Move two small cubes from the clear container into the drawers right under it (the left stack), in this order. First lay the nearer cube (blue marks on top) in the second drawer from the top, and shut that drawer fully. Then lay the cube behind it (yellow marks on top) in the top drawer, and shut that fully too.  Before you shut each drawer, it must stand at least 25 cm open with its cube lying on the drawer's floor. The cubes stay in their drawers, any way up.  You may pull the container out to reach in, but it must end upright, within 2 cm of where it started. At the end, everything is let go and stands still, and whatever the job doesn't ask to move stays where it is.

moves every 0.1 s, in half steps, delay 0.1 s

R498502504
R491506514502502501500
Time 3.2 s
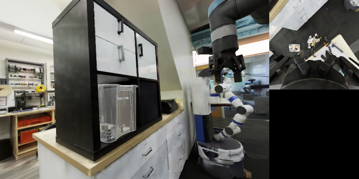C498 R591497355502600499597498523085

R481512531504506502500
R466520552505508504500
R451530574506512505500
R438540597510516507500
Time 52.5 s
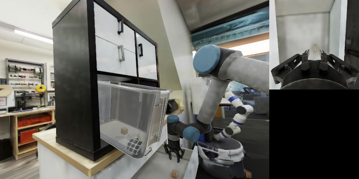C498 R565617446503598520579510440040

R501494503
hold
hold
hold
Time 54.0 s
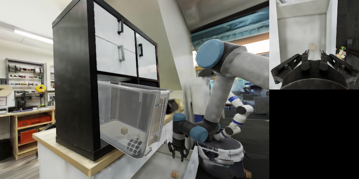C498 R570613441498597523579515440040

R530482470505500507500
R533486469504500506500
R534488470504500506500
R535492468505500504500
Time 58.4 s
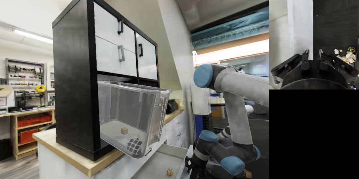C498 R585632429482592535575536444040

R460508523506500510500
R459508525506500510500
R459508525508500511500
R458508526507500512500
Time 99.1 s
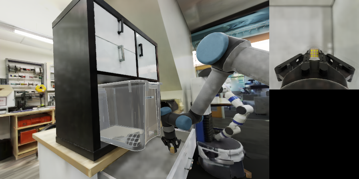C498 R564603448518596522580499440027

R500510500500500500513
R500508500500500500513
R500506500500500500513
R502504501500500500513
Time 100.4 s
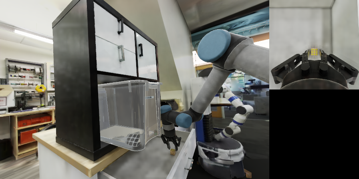C498 R564599448516596522580500440040

R506444496499500511500
R506444496498500513500
R506444496498500513500
R506444496498500513500
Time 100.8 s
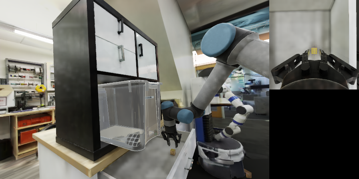C498 R564593448512597521580503440040

R506444496498500513500
R506442496498500513500
R506442496498500513500
R506448496498500513500
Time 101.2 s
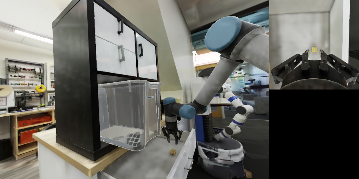C498 R565587447507598520580507440040

R506460496499500511500
R505472498499500506500
R505482498
R504486500
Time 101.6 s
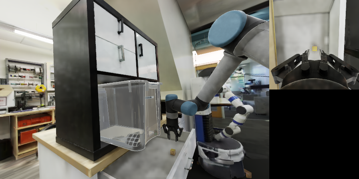C498 R565583447503598520580510440040

R504490500
R503492499
R503494499
R503496499
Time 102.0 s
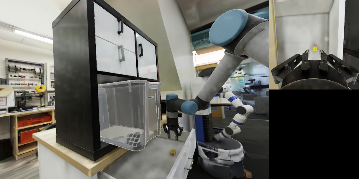C498 R565582447502598520580510440040

hold
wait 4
R506496492497498505500
R512490484496498509500
R519484478496498513500
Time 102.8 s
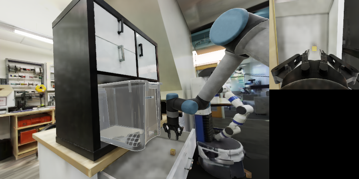C498 R566581447502598519580510440040

R525480472495498515500
R526478470494498517500
R526478470494498517500
R526478470494498517500
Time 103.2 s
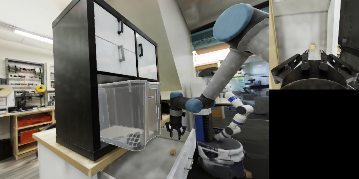C498 R569579443496598517579514441040

R527480471494498517500
R528480469496498518500
R530482470497498516500
R533484469498498517500
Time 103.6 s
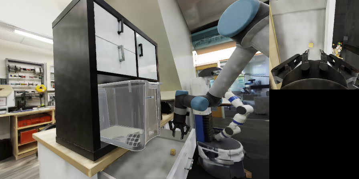C498 R572577440489598514579518441040

R533488469499498515500
R534492470502498514500
R534494470505498513500
R536496471507500512500
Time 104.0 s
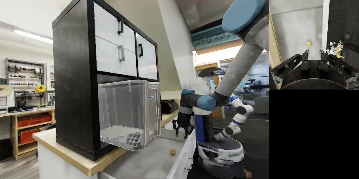C498 R576576436482597514578522441040

R536498471507500512500
R538500472508500511500
R538500472508500511500
R538500472508500511500
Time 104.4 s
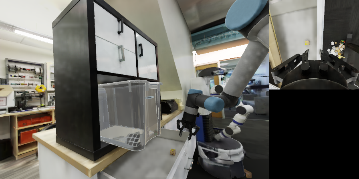C498 R580575432478596516577528442040

R538500472508500511500
R538500472508500511500
R537500474508500511500
R535502473508500511500
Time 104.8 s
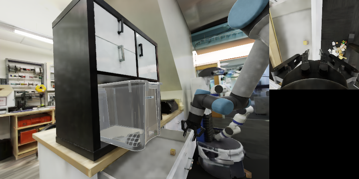C498 R585576429473594519575533443040

R535504473508500511500
R535510475508500511500
R534514476508500511500
R530522479507500508500
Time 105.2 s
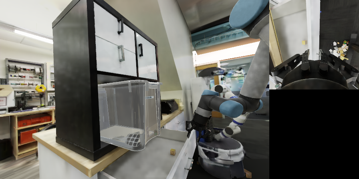C498 R589576426469592523574538444040

R527530482507500508500
R520538485505500507500
R515544487504500506500
R511548490
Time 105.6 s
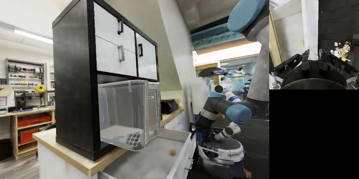C498 R593579424466591525572542446040

R508550493
R505552494501500503500
R504552495
R503554495503500504500
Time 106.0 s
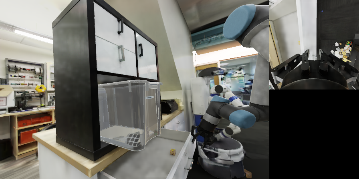C498 R594584423465590526572544446040

R503554495
R503554495
R502550496
R500548500501500503500
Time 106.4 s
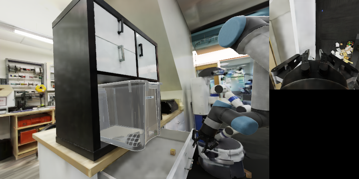C498 R594590422464589527571545447040

R496546503
R489540508
R482534514
R476526517
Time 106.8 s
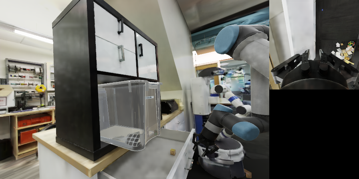C498 R594595423463589528571546447040

R473520520
R470514521
R470512521
R467510522501500503500
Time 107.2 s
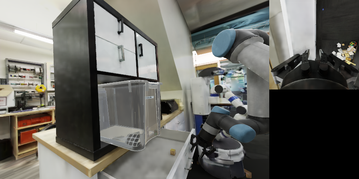C498 R591597425463589528571547447040

R465510523503500504500
R461508526504500506500
R457508528505500507500
R457508530505498507500
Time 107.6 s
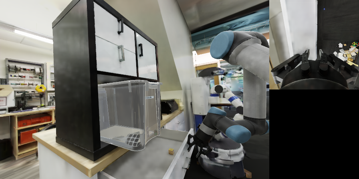C498 R587598428462588529570548447040

R455506529507498508500
R455506529507498508500
R455506529506500510500
R455506529506500510500
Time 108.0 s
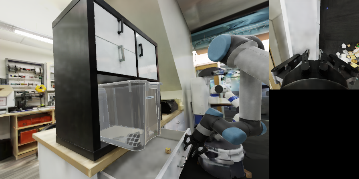C498 R583599431459586531569551449040

R457506528505500509500
R457506528505500509500
R457506528505500507500
R457506528505500507500
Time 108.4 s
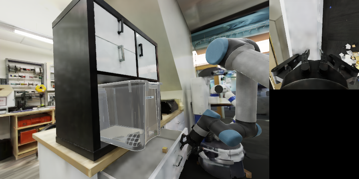C498 R578599435456583533567555450040

R455506529507500508500
R455506529506500510500
R455506529506498510500
R455506529506498510500
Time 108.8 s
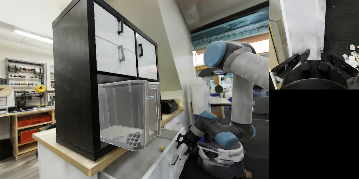C498 R573599438453581535565558451040

R457506528505498507500
R457506528505500507500
R457506528505500507500
R456506527505500507500
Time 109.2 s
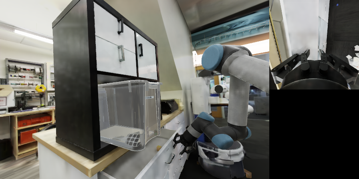C498 R569600442451579537563562453040

R457506528505500509500
R457506528506500510500
R456506527506500510500
R456506527506500510500
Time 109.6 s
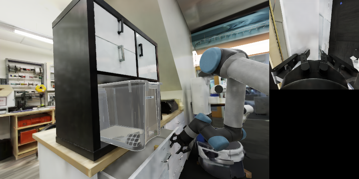C498 R564600445448576539561565454040

R455506529507500508500
R455506529507498508500
R457506528505498507500
R457506528505498507500
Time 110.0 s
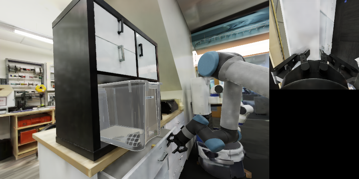C498 R559600449446573541558568456040

R457506528505500509500
R456506527506500510500
R455506529506500510500
R455506529506500510500
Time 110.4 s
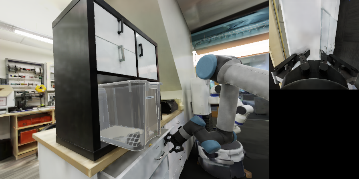C498 R555601452443570543556571458040

R456504527507500508500
R457504528505500507500
R457504528505500507500
R456504527505500507500
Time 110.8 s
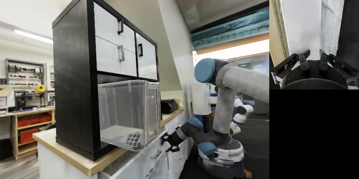C498 R550601456441567544554574459040

R456506527506500510500
R455506529506500510500
R456506527506498510500
R458504526505498507500
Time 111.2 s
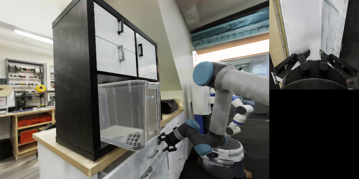C498 R545601460439564546551577461040

R458504526505498504500
R458504526
R456504527
R456504527
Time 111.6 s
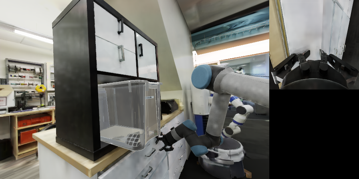C498 R541601463437562547550579463040

R456504527
R472504516
R488504503
R502504492
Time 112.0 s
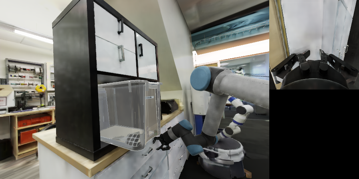C498 R536601466437562547550579463040

R512506484
R511506486
R510502489
R502500496
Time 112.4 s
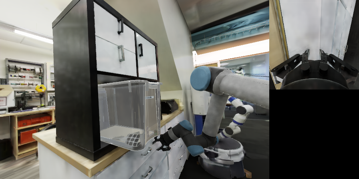C498 R537602465437562547550579463040

R496498503
R492498507
R489498508
R487498509
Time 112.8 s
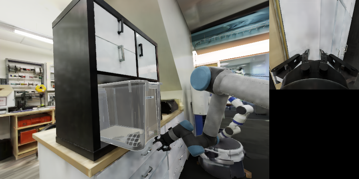C498 R537602465437562547550579463040

R484500510
R482502509
R482504509
R482504509
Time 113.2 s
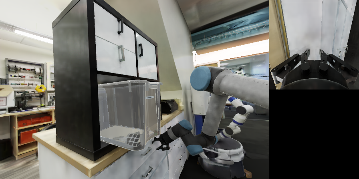C498 R536601466437562547550579463040

R483504507
R486504506
R489504504
R491506500
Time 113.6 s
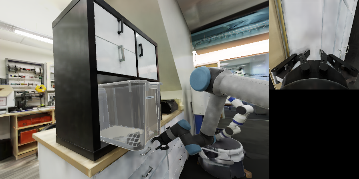C498 R535601467437562547550579463040

R494506499
R503500493500500500507
R511492486500500500507
R521486479500500500507
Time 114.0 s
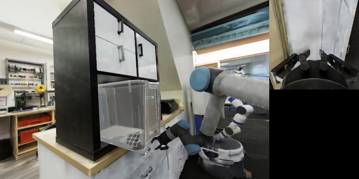C498 R534601468437562547550579463040

R527478475500500500507
R532472475
R527474482
R528472483
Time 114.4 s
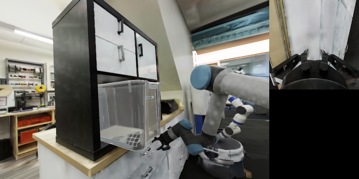C498 R537600465437562547550579463047

R529472481
R532470480
R529472481
R524478487
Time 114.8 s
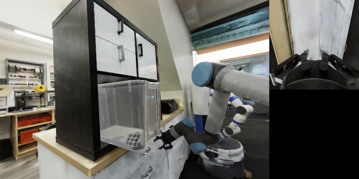C498 R540597462437562547550579463047

R517482493
R511488496
R507490499
R504492500
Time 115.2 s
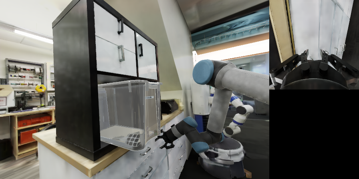C498 R542596461437562547550579463047

R504492502
R504494502
R502496501
hold
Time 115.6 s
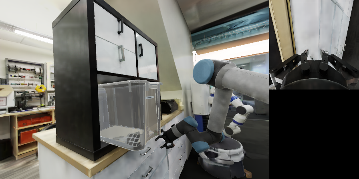C498 R542595461437562547550579463047

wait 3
R500494500
R504474502
R508442502
R515402501496500498500
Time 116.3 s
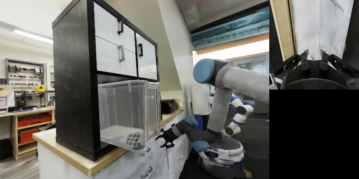C498 R543594461437562547550579463047

R522362495
R531326486495500496500
R541296471496500494500
R550274451496502494500
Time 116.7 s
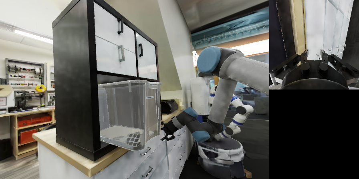C498 R545579461437563547550578463047

R561260429496502494500
R550314438
R555314418495500496500
R561318396496500494500
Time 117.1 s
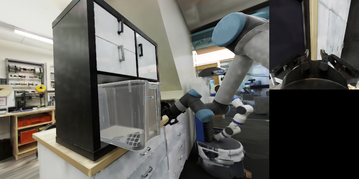C498 R551552454439565546552576461047

R572312370496500494500
R578314342495500493500
R563360370495500496500
R564376358495500496500
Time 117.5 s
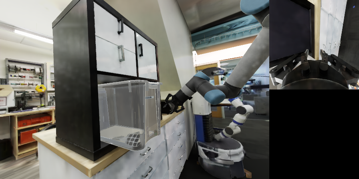C498 R559529441441567545554575460047

R565394347495500496500
R568404333495500496500
R567418324495500496500
R564436327495500496500
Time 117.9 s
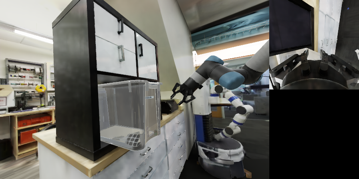C498 R567515423442568544555573459047

R556456338495500496500
R548472359
R538486385
R527494417
